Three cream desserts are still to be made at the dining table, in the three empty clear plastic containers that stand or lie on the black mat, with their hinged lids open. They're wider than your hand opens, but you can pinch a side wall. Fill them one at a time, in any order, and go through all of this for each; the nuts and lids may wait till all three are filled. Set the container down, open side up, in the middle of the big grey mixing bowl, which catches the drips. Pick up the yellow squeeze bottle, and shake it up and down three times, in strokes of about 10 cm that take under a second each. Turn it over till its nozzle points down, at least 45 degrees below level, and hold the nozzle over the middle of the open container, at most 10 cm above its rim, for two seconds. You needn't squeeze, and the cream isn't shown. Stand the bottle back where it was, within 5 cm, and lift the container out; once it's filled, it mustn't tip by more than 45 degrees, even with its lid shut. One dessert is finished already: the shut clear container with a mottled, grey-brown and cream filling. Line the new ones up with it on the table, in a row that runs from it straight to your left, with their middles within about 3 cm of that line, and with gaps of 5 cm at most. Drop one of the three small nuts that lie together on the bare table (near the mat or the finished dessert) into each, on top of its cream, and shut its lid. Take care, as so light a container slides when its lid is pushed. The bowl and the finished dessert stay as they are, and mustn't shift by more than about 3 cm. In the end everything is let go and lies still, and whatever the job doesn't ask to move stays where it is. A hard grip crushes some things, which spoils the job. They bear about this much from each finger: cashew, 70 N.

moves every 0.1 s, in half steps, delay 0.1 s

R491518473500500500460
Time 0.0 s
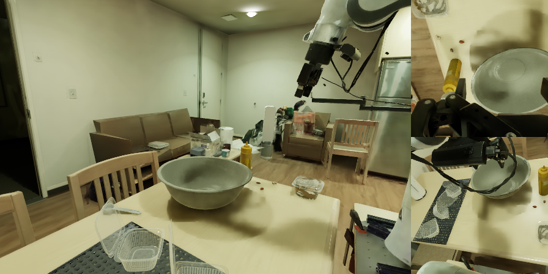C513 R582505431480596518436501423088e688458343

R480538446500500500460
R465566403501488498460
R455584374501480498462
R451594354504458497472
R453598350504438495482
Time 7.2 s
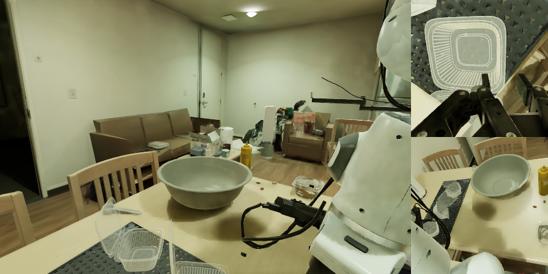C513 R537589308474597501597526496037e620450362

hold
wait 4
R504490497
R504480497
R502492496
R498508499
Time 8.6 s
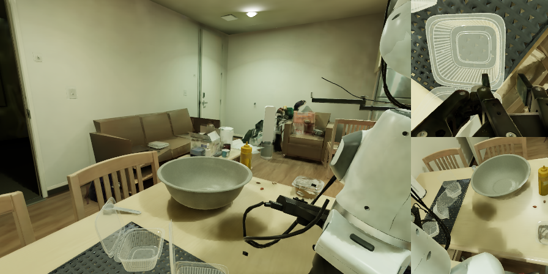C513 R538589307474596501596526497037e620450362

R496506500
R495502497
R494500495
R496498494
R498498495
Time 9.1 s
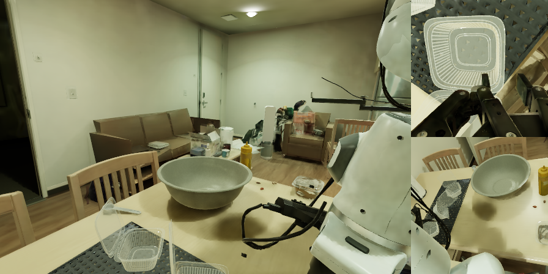C513 R538590307474597501597526496037e619451362

hold
hold
hold
hold
hold
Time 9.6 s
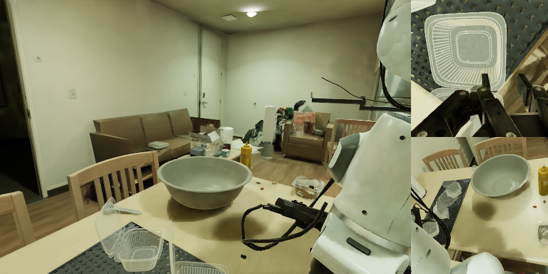C513 R537590306474597501596526496037e619451361

hold
R494522504
R488542503
R482570500
R478590496
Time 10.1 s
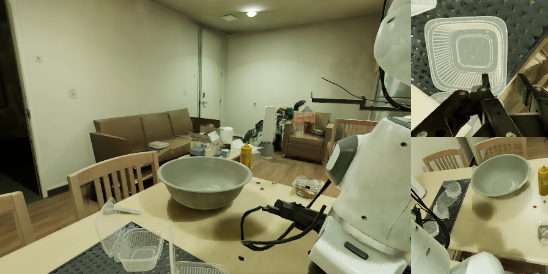C513 R537592308473596503596527496037e617452361

R477586489
R478578485492498498500
R482558482492498498500
R485540481491498500500
R491522482493498501500
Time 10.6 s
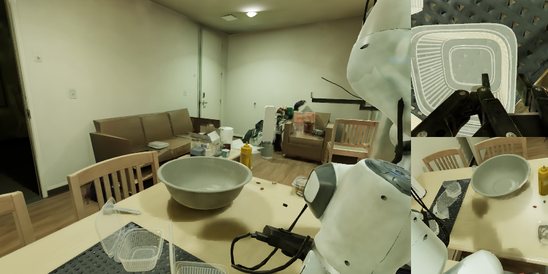C513 R533606309475597505597526497037e606459359

R495510482493498501500
R499504484493498501500
R501500485493498501500
R502500487493498501500
R502500487493498501500
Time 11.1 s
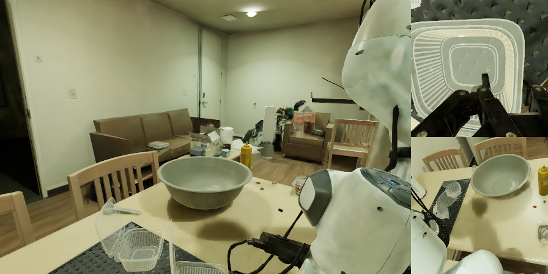C513 R532608308474597504597526497037e603461358

R502502492
R504502495
R505502498
R504500500
R504500502
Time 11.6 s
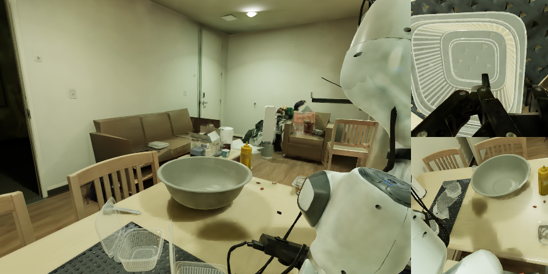C513 R532608307474597501596526497037e603461358

R504498502
R504498502
R504498502
R503498504
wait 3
R499496502
R505490513500496500500
R510482525500490500500
R511480532500490500500
R511478537500492500500
R508482529503494499500
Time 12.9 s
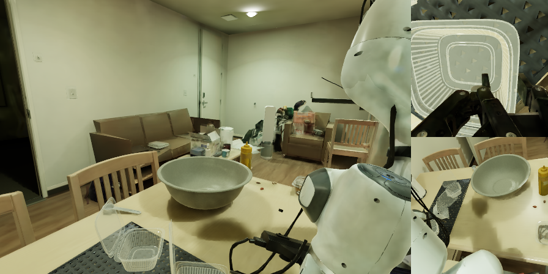C513 R534607309474597500597526498037e604460359

R505488518503494499500
R503492508501494498500
R503494504501494498500
R501496503501494498500
R501496503
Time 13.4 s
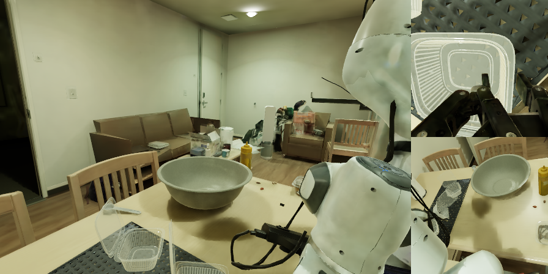C513 R534605311474596500596526499037e606458360

R501496503
hold
hold
hold
hold
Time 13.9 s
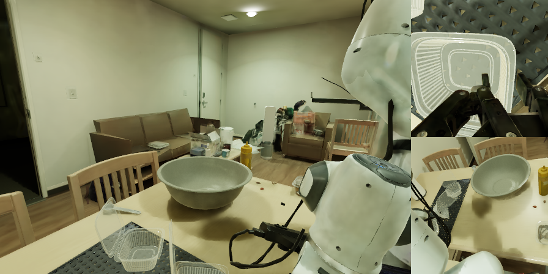C513 R534605312474597500597526501037e606458361

hold
hold
hold
R499502502500500500463
R499502502500500500463
R499500502500500500466
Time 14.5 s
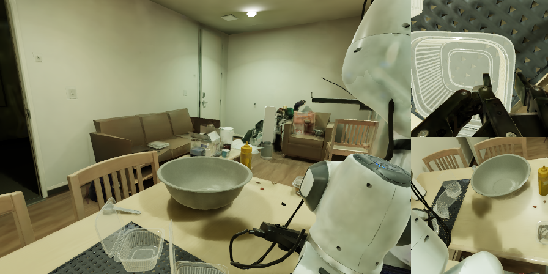C513 R535605312474597500597526501029e606458361

R499500502500500500476
R499500502500500500486
hold
hold
hold
